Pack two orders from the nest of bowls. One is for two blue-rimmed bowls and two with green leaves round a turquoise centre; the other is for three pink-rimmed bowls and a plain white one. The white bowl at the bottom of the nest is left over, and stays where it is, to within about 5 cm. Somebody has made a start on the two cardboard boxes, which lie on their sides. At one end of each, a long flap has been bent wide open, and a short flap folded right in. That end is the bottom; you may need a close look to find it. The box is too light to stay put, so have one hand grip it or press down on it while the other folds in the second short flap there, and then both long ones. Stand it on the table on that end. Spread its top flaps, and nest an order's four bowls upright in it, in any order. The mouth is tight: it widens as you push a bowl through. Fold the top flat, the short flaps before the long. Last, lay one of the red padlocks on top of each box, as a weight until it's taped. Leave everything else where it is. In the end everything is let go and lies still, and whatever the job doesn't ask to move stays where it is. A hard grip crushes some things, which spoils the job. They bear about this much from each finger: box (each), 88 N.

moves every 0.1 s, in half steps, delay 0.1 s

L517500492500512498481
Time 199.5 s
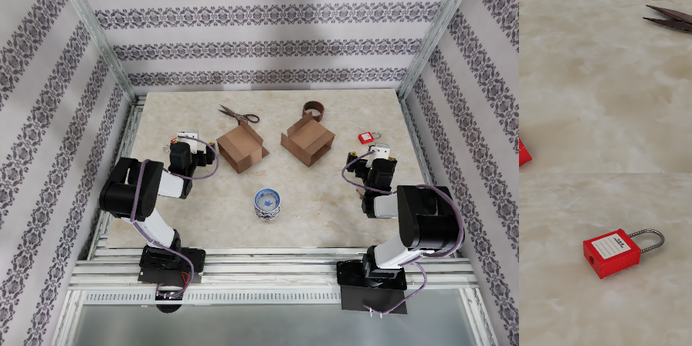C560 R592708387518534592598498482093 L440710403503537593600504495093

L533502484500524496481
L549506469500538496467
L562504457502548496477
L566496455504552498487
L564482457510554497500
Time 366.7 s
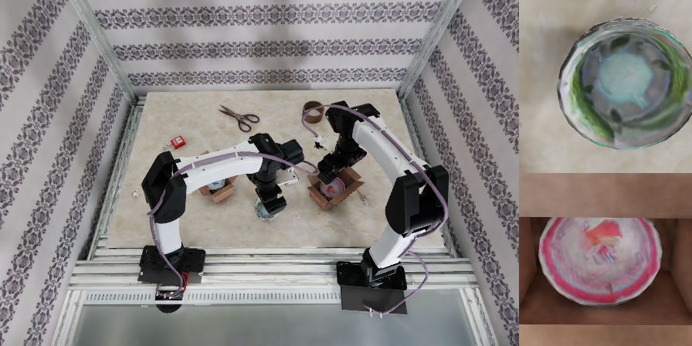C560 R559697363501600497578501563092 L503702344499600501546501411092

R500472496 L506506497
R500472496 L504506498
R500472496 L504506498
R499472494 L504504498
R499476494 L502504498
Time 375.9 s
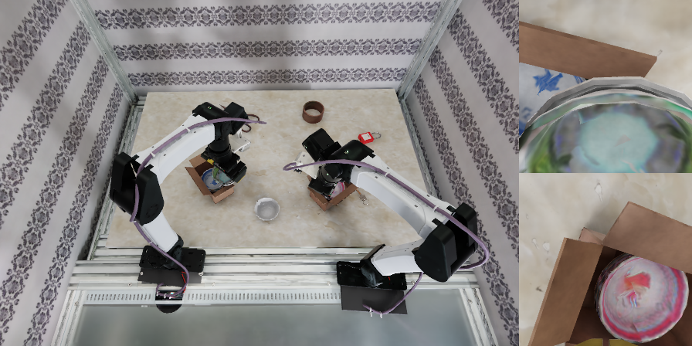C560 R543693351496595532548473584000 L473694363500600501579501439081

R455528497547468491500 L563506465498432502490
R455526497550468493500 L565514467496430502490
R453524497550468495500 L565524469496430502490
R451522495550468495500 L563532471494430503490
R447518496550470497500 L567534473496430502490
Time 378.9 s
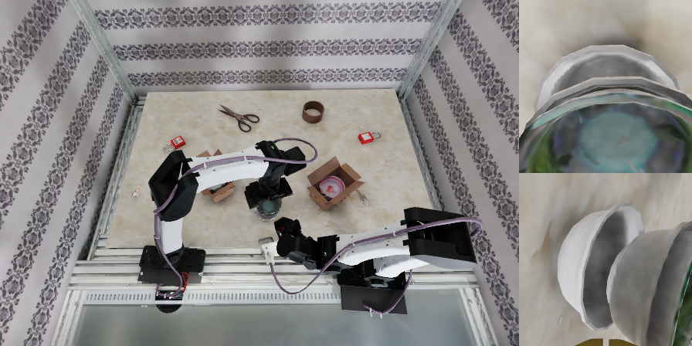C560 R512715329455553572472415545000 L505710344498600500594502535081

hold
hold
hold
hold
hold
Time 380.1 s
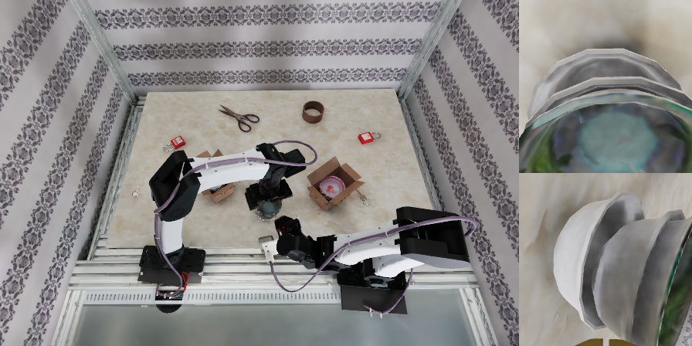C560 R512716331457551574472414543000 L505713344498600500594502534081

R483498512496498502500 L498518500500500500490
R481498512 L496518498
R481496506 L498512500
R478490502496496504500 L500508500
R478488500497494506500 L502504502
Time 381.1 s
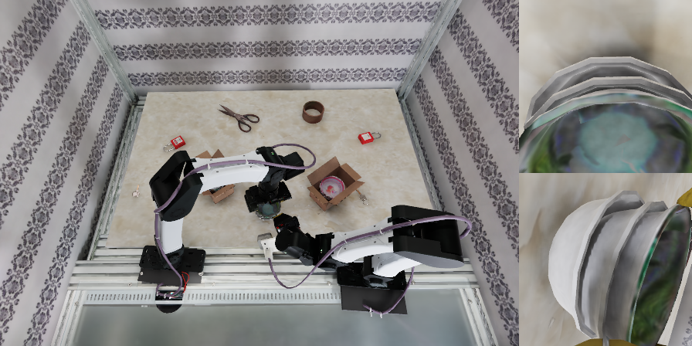C560 R511716333457552574471414543000 L504716343498600500594502534081

R492496499
R496498498
R502504500
R504504500
R504504500
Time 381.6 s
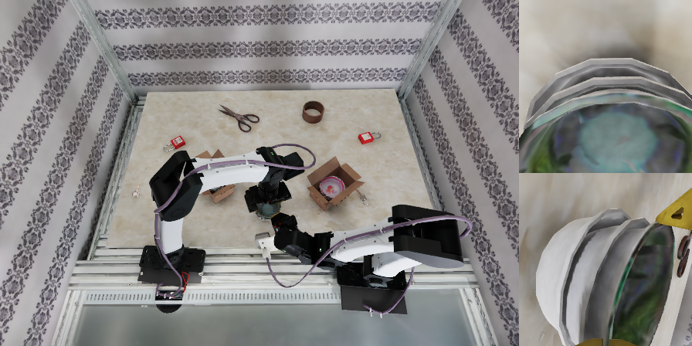C560 R509715333455551573472414543000 L504716343498600500594502534081

R504504500
R504504500
R504504500
R504504500
R504504500
R504502500
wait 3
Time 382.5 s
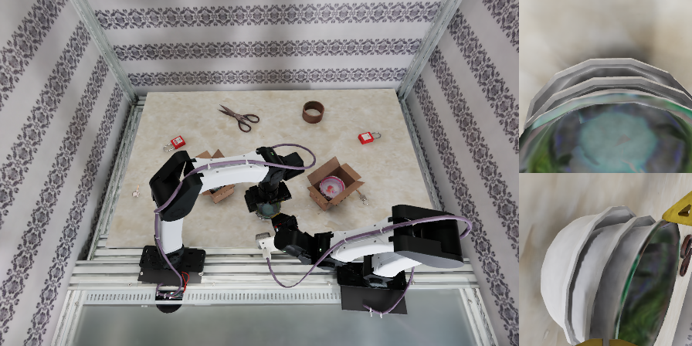C560 R510716333456552573472415544000 L504716343498600500594502534081

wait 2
R494500505500500502500
R491504507500498504500
R489504511
R485500514
R483496512503498506500
R481494510505496506500
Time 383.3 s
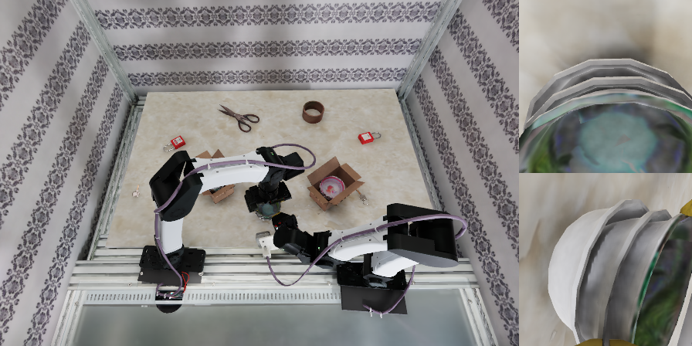C560 R510718335458554573471416545000 L504716344498600500594502534081

R483494508505496506500
R483494508505496508500
R485496508505496508500
R485498508505496508500
R490502505505498506500
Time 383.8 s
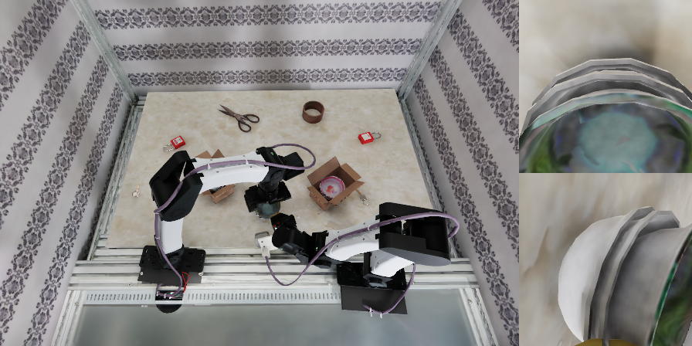C560 R509720335457554573471416545000 L504716344498600500594502535081

R492506505 L504498498
R496504504 L504498498
R496504504 L504498496
R498504502 L506498495
R498504502 L506498495
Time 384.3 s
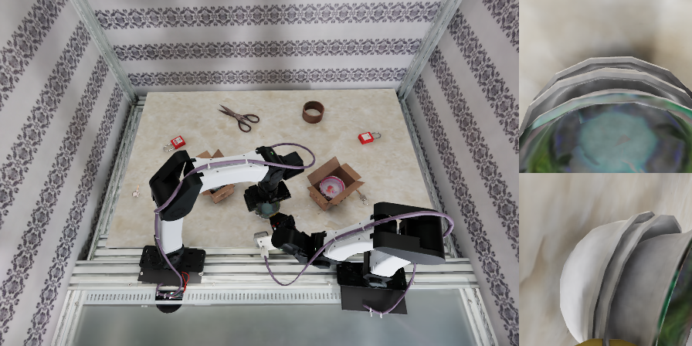C560 R509720335457552573473415545000 L504716344497600501594502535081

R498504502 L506498495
R498504502 L504498496
R498504502 L506498495
R500504502 L504498496
R500504502 L504498496
R508502497502498496500 L504498496
R515500492501498494500 L504500496
R522498484503498492500 L504500496
R529492475503500494500 L504498498
R527480469504500502500 L489472495499500506490
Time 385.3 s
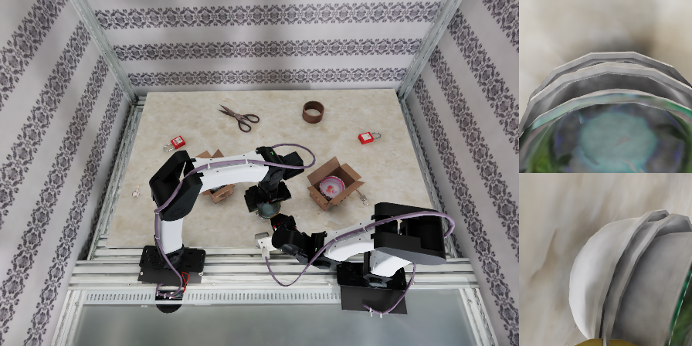C560 R510721334458554573470416545000 L505716343499600498594502535081

R523476467503500506500 L474444497500500514490
R522486482 L461420508501506514490
R523496491 L449408513503514514490
R522502500504504498500 L443418516503516514490
R520502500 L431422530505528510490
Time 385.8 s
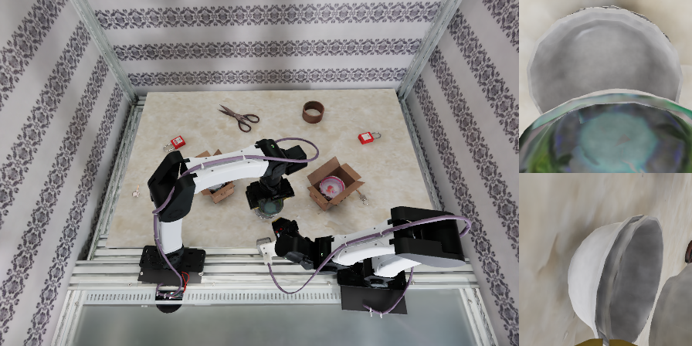C560 R510717330455552572472415544000 L506706342500600496596501530081

R516500500 L420428543507538507490
R516498500 L411434552507546507490
R512498499 L413436554509552507490
R506496499 L413456552509556507490
L413474548509560509490
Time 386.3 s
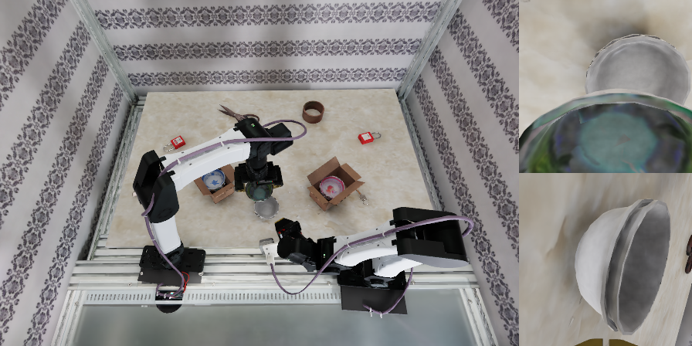C560 R512717330456552573472414543000 L497693349503600497600497508081

L408488546509560509490
L406498542507562511490
L404504540505562513490
L406506542505562513490
L408506540503562514490
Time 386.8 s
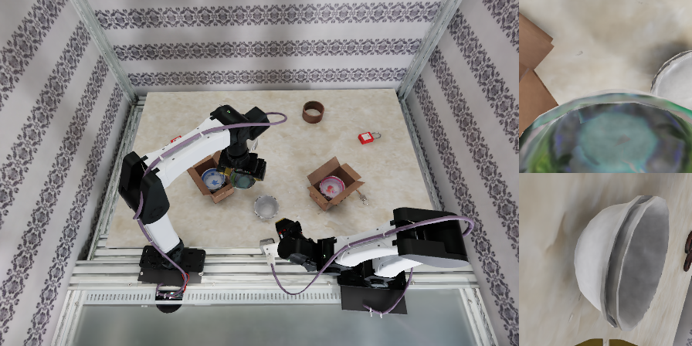C560 R513717330456551574472414543000 L485691357505600499596495474081

L406504538503562514490
L408504538505562513490
L408504538505562513490
L410512542507562513490
L411518548509562511490
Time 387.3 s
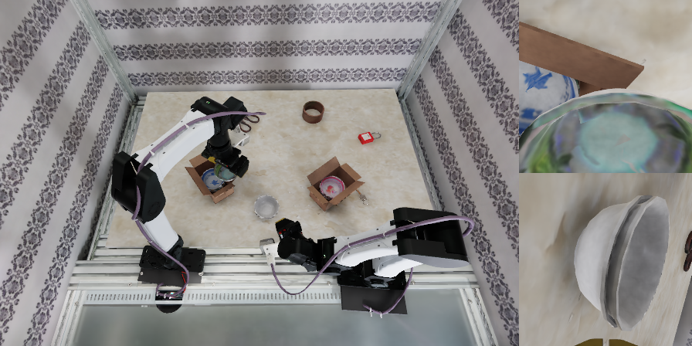C560 R513717330456551574472414543000 L472691365504600499582496443081

L420534545511554511490
L434542543513546509490
L450542538513538509490
L461526532513526509490
L466522524511516509490
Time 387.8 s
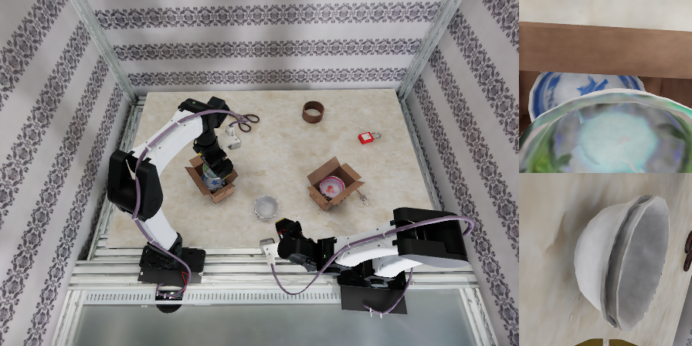C560 R513717330456551574472414543000 L463698370504600499562497422081

L469524513507508511490
L466528506503502512490
L466524506503498512490
L469522507503498512490
L469520507503498512490
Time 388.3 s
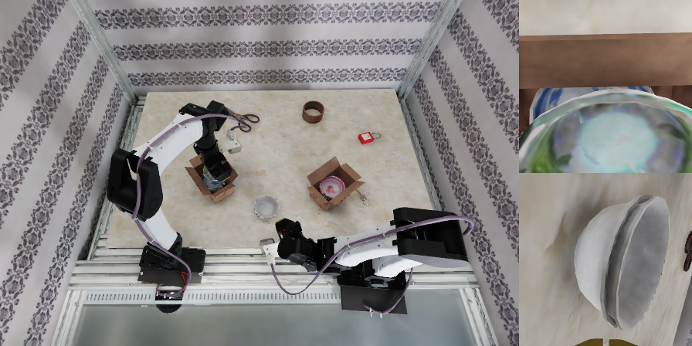C560 R513717330456551574472414543000 L462702370504600499558497418081

L466520506503498512490
L466522504503496512490
L468516505503496512490
L469510509503496512490
L469504511505496512490
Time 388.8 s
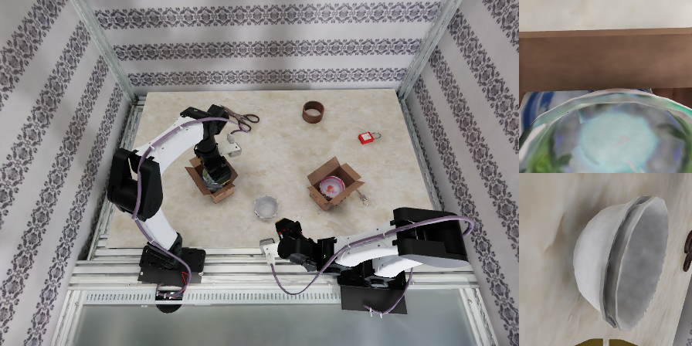C560 R513717330456551574472414543000 L462705369504600498557496418081

L471504509505496512490
L469504511505496512490
L469504509505496512490
L473504507503496512490
L480502504503498510490
L488500503
L494500501
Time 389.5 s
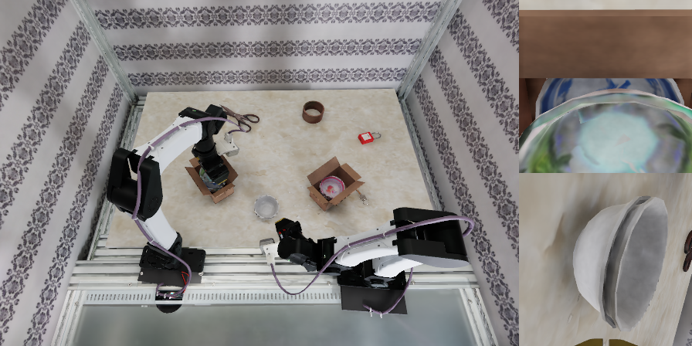C560 R513717330456551574472414543000 L459705370500600499559500419081

hold
hold
hold
hold
L502518504504500498490
L503536506506500495490
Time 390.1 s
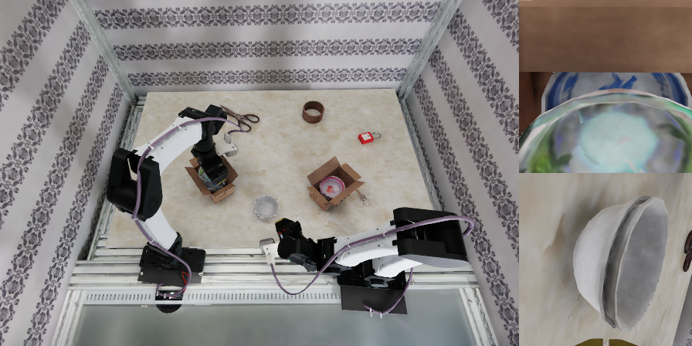C560 R513717330456551574472414543000 L458706370498600500559501419081

L502548504506500495490
L505544506
L507530507
L504532502500500498490
L502538500
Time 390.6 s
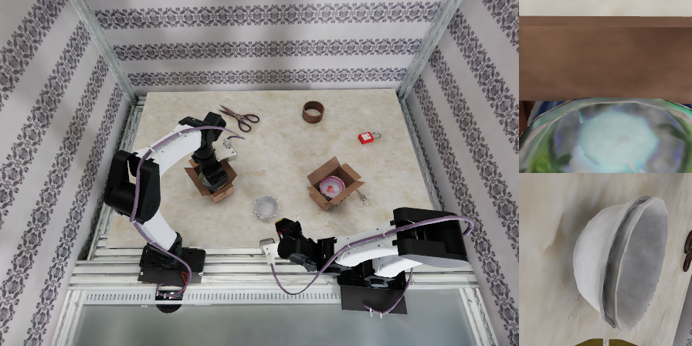C560 R513717330456551574472414543000 L458711370500600503559503419081

L502542496494500501490
L497542490492500503490
L497542488490500505490
L497540488490500503490
L497538486488500503490
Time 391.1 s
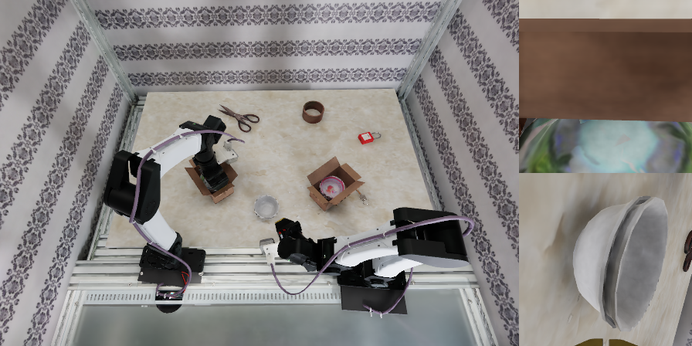C560 R513717330456551574472414543000 L458715370501600505559503419081

L497534488488500503490
L497532486488500505490
L497532486488500505490
L497532486488500505490
L497532486488500505490
L497532486488500505490
L497532486488500505490
L497532486488500505490
L497532486488500505490
R510510501491506491524 L497514490487500505490
R520520500482512482524 L497496494485500506490
R516514502472522481540 L500496498485500506514
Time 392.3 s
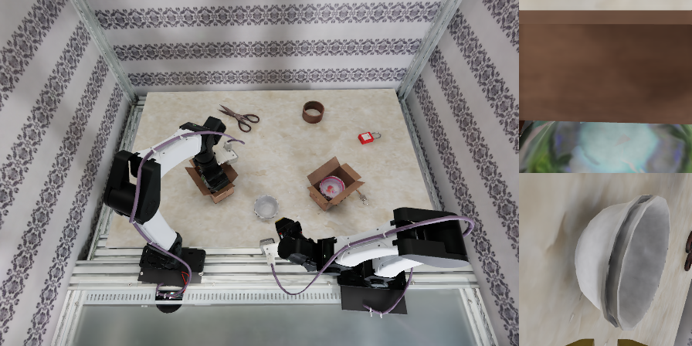C560 R513718330457553573471415544014 L458715370501600505559504419080

R509504505464530486540 L500496500488500505500
R505496512459536490540 L499500494488500505500
R511504511457538491533 L497502486487500505494
R517512508454538487525 L497486486487500505500
R519516504454538485513 L497470486487500505504
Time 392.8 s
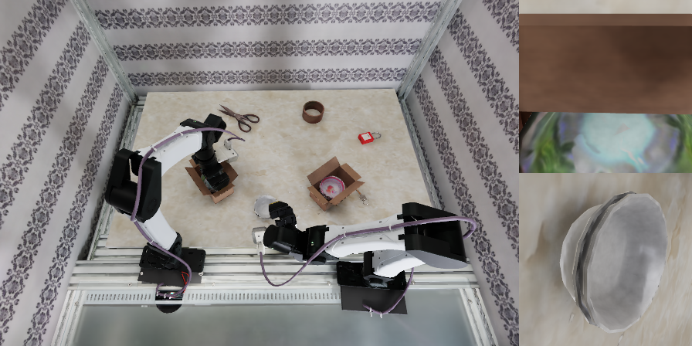C560 R510714332468566568482426564084 L458713370500600503559502419089

R516514502452540485500 L497458486487500505506
R516510500452540487500 L494452483485500506500
R516510500452540487500 L494436481487500505500
R520512498454538485500 L494420481486500503500
R521516494464528484500 L494434481488500503500
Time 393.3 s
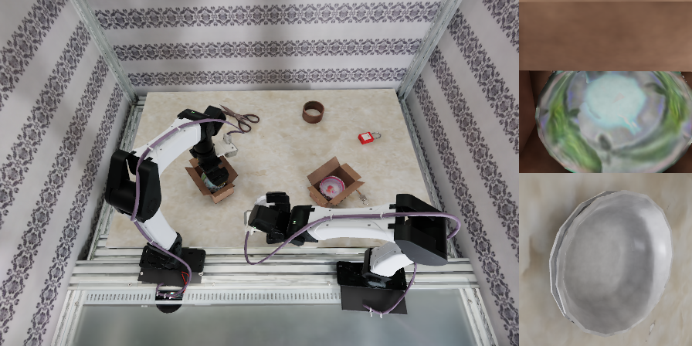C560 R508711335481581555500444583091 L458704370499600501559501419092

R521514494462528484500 L497444490492500501500
R519510494458532484500 L502452496496500500500
R512504501454536487500 L502462500
R512500499454538487500 L502476498
R515504494452538485500 L499492492494502501500
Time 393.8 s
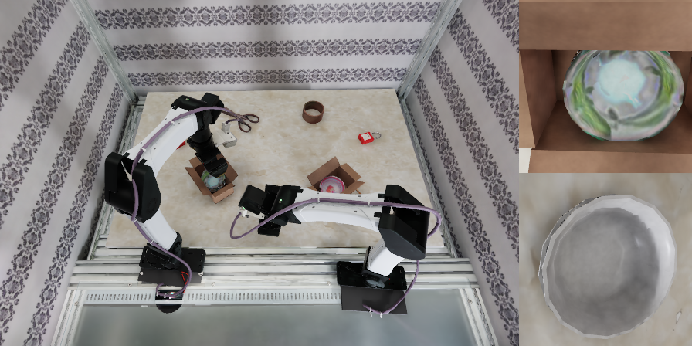C560 R505709338489591540517462591092 L458694372500600503559502419092

R519506490450538483500 L499494492494502501500
R519504490448538483500 L499494494494500501500
R521502488446538484500 L502494496
R519502488448538485500
R519504486452534485500 L500504498
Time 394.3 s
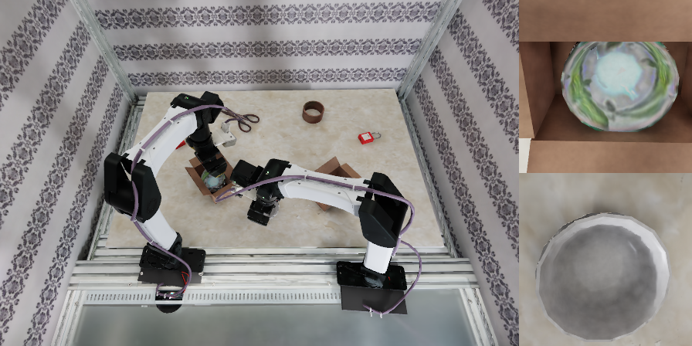C560 R502706342495598520539484591092 L458693371499600501559502419092

R520508482458526484500 L500506498
R520510482466520486500 L502506500
R520510484474514485500 L502506502
R517510490478512486500 L502506502
R513510495483512488500 L502504502
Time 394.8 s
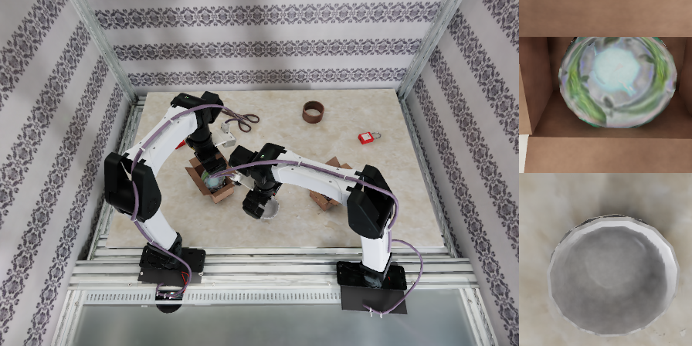C560 R501704343496600507551496586092 L458693370499600500559501419092

R514512499483512488500
R517514494485508488500
R519514490484506486500
R521514486484504486500
R521514486484502486500
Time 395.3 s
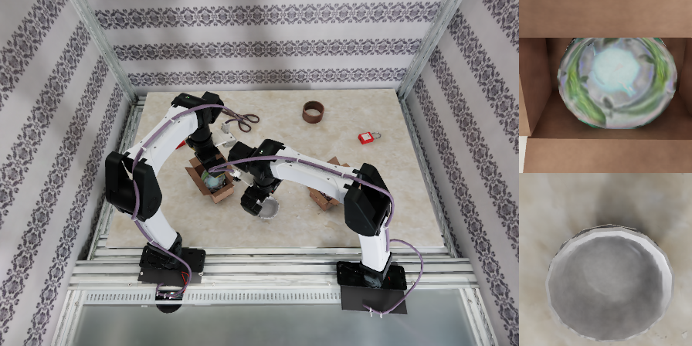C560 R500704345495600505554498584092 L458693370499600500559500419092

R519514486487502487500
R519516488487502487500
R519514488489502487500
R517508490491502491500
R513502491493502493500
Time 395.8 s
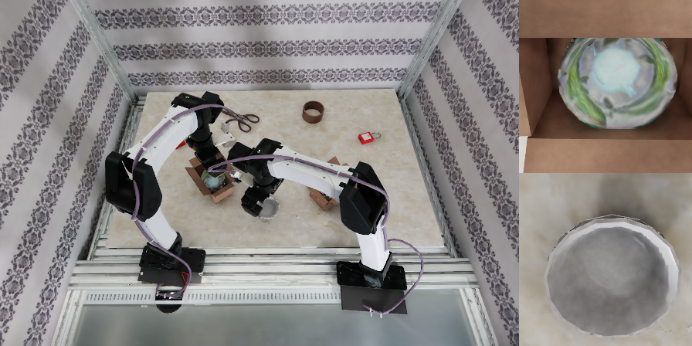C560 R502706344499600501555500583092 L458693370499600500559501419092

R507498493
R504498498
hold
hold
hold
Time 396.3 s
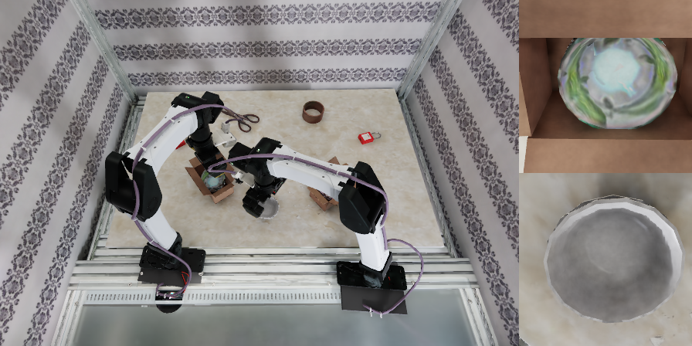C560 R503705343501600499556500583092 L458693370499600500559501419092

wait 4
R491516509505500506500
R482532516507500507500
R482550518505500508500
R486560518505498506500
R489560513
R491550511505498506500
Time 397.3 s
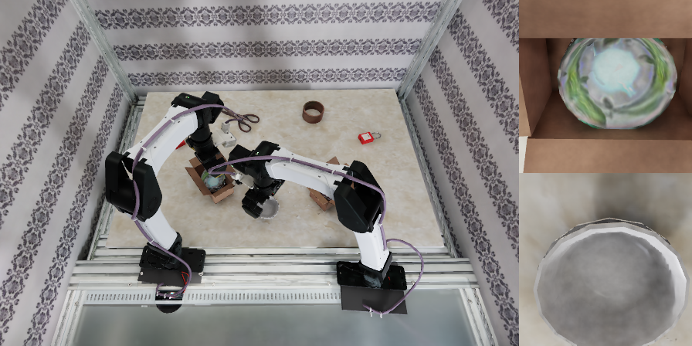C560 R502711345500600499556500583092 L458693370499600500559500419092

R489536509505498506500
R493530507502498504500
R496528504
R504530500500498500500
R508530497500498498500
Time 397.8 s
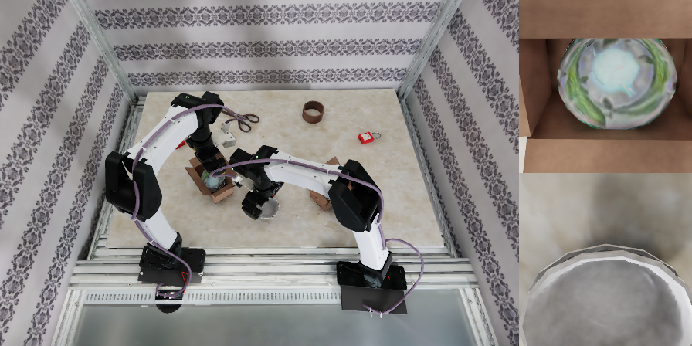C560 R501716345499600500557500582092 L458693370499600500559500419092

R506530495500496498500
R506530495500496498500
R504526498
R502520498
R500516500
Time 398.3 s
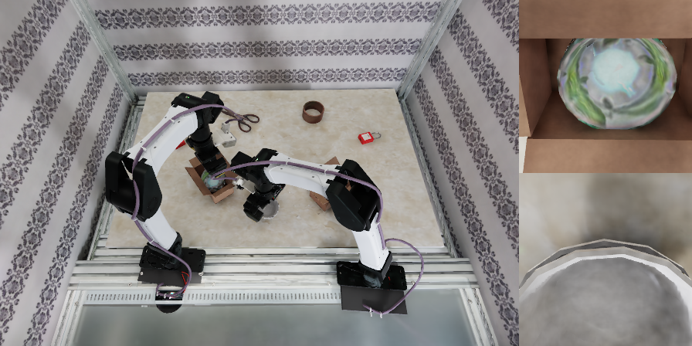C560 R503719345501600499557500582092 L458693370499600500559500419092

R500514500
R500514500
R502514498
R500512500
R500506500
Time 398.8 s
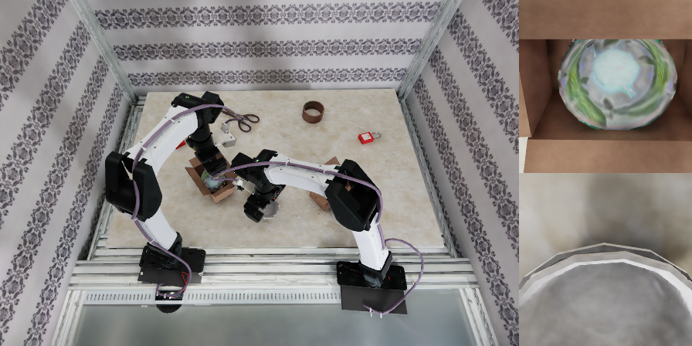C560 R503720345501600499557500582092 L458693371499600500559500419092

hold
hold
hold
hold
hold
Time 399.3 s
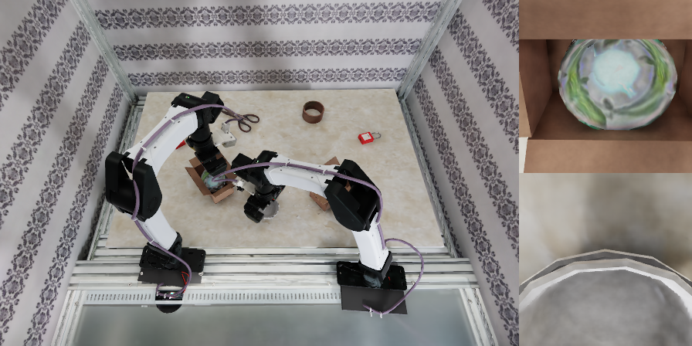C560 R503721345501600499556500583092 L458693371499600500559500419092

R500498500500500500474
R500498500500500500474
R500498500500500500486
R500498500500500500488
R500498500500500500488
